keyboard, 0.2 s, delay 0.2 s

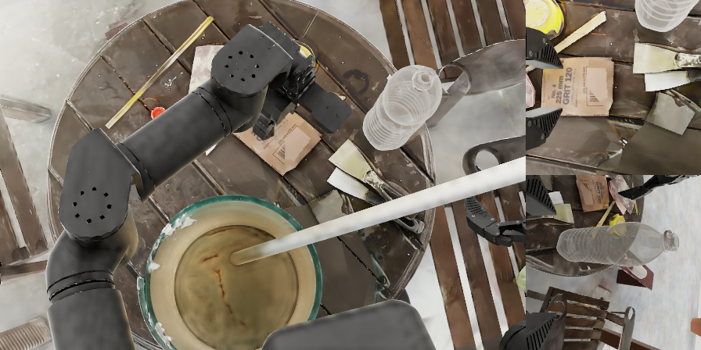R 360 1026 200, -38 60 71, 87 -3 50, 108. L 27 1129 316, -1 100 -1, -66 -1 -75, 49. Camera 1250, 0 98 19, 100 0 0

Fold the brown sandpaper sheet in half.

L> a11 r23 s1 z59
